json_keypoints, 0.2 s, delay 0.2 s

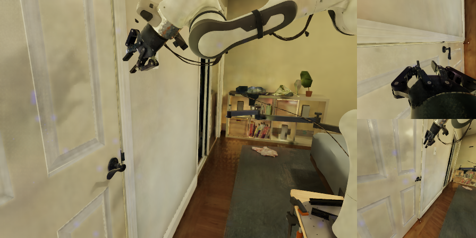R 742 26 528, 75 -23 -61, -59 18 -79, 44. Camera 362 726 548, 28 -92 -26, -96 -29 0
{"arm": {"points": [651.4, 53.7, 601.5, 760.6, 20.4, 552.8, 723.2, 31.5, 502.7]}}

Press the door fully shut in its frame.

{"done": true}
